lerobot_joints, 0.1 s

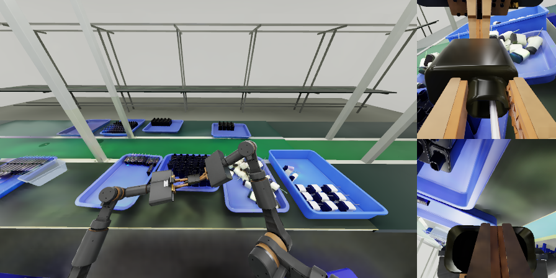R joints 150 -128 81 75 23 -106 -64, 480 35 146, 3 72 -70, -93 -23 -28, 0. L joints -98 -97 103 -119 -69 72 71, 458 112 142, 23 -97 -2, -94 -22 -27, 17. Base. Camera 96 0 613, 85 0 -53, 1 -100 0
{"right_j1.pos": 150.2, "right_j2.pos": -128.0, "right_j3.pos": 81.1, "right_j4.pos": 75.2, "right_j5.pos": 23.3, "right_j6.pos": -106.4, "right_j7.pos": -63.9, "right_grip.pos": 0, "left_j1.pos": -97.7, "left_j2.pos": -96.9, "left_j3.pos": 102.6, "left_j4.pos": -119.2, "left_j5.pos": -69.1, "left_j6.pos": 71.9, "left_j7.pos": 70.8, "left_grip.pos": 24, "forward.pos": 0.0, "left.pos": 0.0, "turn_left.pos": 0.0}

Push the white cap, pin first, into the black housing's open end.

{"right_j1.pos": 150.6, "right_j2.pos": -128.0, "right_j3.pos": 80.6, "right_j4.pos": 74.8, "right_j5.pos": 23.2, "right_j6.pos": -107.0, "right_j7.pos": -63.8, "right_grip.pos": 0, "left_j1.pos": -97.4, "left_j2.pos": -96.8, "left_j3.pos": 103.5, "left_j4.pos": -121.6, "left_j5.pos": -65.4, "left_j6.pos": 72.3, "left_j7.pos": 66.1, "left_grip.pos": 0, "forward.pos": 0.0, "left.pos": 0.0, "turn_left.pos": 0.0}
